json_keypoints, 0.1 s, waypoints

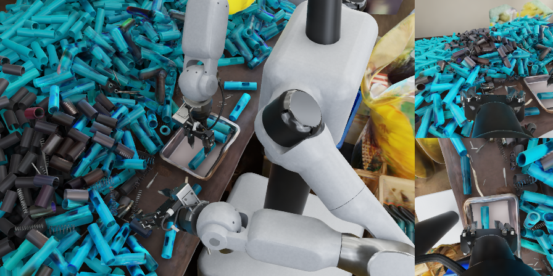R 278 33 57, -1 -1 -100, 98 -19 0, 49. L 296 316 156, 78 -23 -58, -28 -96 2, 88. Camera -105 830 1217, 26 -57 -78, -91 -41 0
{"right": {"points": [279.1, 34.6, 176.8, 244.5, 40.0, 57.0, 312.2, 26.9, 56.7]}, "left": {"points": [201.9, 344.5, 225.9, 280.8, 264.7, 157.3, 310.5, 368.3, 155.6]}}

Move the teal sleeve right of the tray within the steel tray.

{"right": {"points": [278.2, 31.7, 146.9, 242.9, 37.4, 27.0, 311.8, 24.2, 26.7]}}
